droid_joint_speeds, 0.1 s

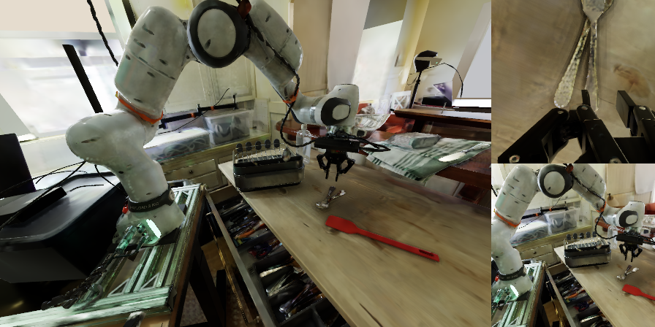R joints -2 42 11 -92 -15 129 -29, 672 81 77, -6 -6 -100, -71 70 0, 29. Camera 291 -451 451, 5 90 -43, 99 -11 -11

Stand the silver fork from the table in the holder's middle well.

[0.01, -0.01, -0.01, 0.01, 0.01, -0.01, 0.00, 0.66]
